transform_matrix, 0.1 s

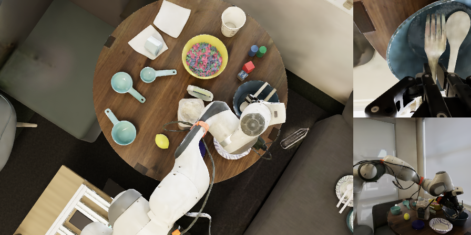R 734 -158 78, 44 -6 -90, 13 99 -1, 17. Camera 346 -30 1481, 12 8 -99, 55 -83 0
matrix: -0.889 0.128 0.440 0.734 0.112 0.992 -0.063 -0.158 -0.445 -0.006 -0.896 0.078; gripper: 0.017

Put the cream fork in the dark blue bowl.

matrix: -0.885 0.118 0.450 0.745 0.103 0.993 -0.059 -0.154 -0.454 -0.006 -0.891 0.066; gripper: 0.000
